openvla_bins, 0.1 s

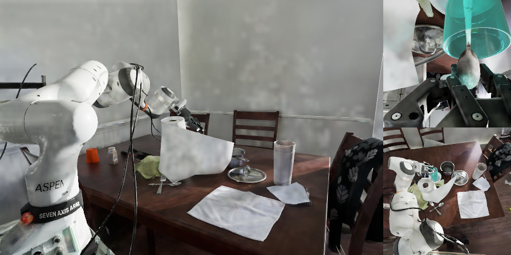R 59 21 1261, 72 69 -9, 29 -17 94, 30. Camera 478, -3 -98 -20

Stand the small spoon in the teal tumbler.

128 134 129 129 128 128 1
